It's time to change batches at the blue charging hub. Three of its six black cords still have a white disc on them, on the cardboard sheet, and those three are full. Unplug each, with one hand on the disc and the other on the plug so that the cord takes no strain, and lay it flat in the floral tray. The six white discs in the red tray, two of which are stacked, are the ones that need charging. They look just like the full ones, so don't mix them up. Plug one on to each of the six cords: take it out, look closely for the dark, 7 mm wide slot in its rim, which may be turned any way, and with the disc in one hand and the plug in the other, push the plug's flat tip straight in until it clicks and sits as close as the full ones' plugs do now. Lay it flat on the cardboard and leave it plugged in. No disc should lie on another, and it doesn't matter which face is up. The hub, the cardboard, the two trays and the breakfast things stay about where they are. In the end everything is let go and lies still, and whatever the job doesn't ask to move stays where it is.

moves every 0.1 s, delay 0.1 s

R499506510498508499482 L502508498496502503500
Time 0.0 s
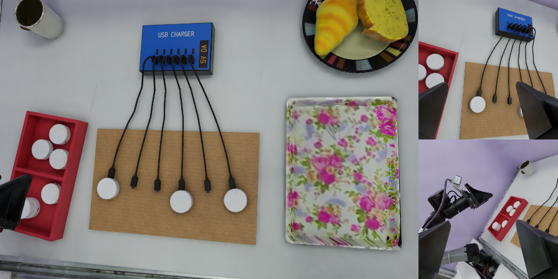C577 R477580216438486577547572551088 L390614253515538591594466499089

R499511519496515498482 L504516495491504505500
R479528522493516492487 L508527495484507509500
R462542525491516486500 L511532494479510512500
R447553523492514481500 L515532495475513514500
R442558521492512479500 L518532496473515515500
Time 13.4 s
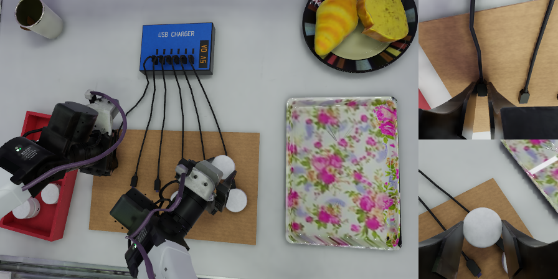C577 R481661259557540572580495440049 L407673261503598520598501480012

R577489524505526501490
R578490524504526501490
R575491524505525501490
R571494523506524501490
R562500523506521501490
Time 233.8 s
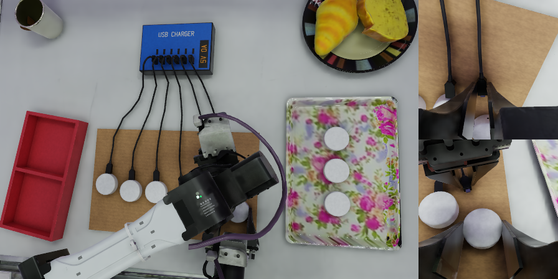C577 R480671236508525597600498492049 L474673254491591541598501520012

hold
R498496502500498500490 L502496502501503501490
R495493504 L503494504502506502490
R493491510501497502490 L510494506505510502490
R493490516502497504490 L515497507506511501490
R493491516502498504490 L516501507506510502490
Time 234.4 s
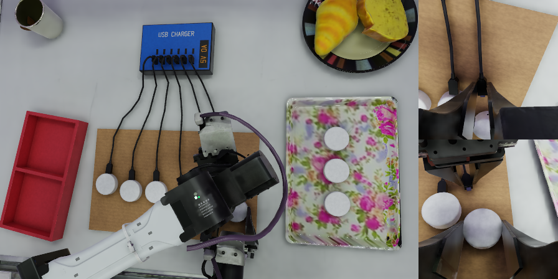C577 R479670238506525597600498494049 L474671254491591541599503514012

R496495515502499503490 L516502505506509501490
R498500511 L514502505506507500490
R500502511501500501490 L510501503505505500490
R500501509 L510501505505503499490
R500502506500501502490 L509501505504502498490
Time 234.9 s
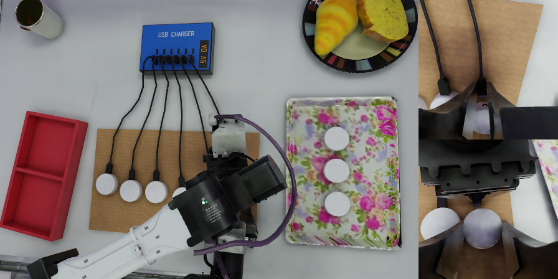C577 R479669242506524597600499494049 L477672254494590542600504506012

R501504504500501501490 L509501504503500498490
R502506502 L509502503503500498490
R503506502500502500490 L509502503503500498490
R502504501 L507502503503500498490
R501501502 L507501503503500498490
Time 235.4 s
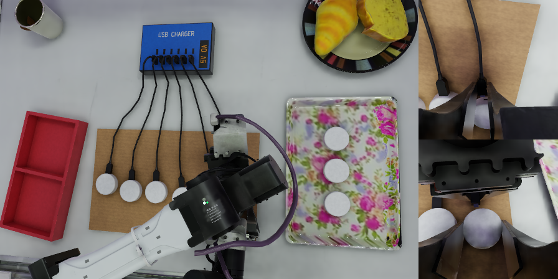C577 R480671242507525597600497493049 L477672254494590542600504506012

R501500502 L507502502503500498490
R501500502 L507502502503500498490
L506502503503500498490
L505502503
L502502503
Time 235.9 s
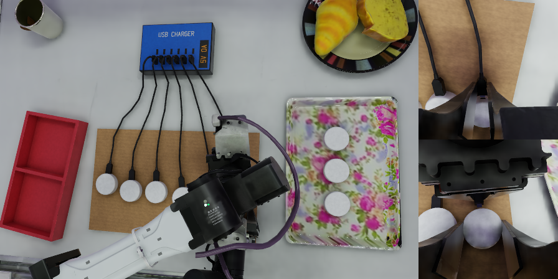C577 R480671243507525597600498493049 L479672254496590543600502505012

L500501503
L499500502
L498500501
hold
hold
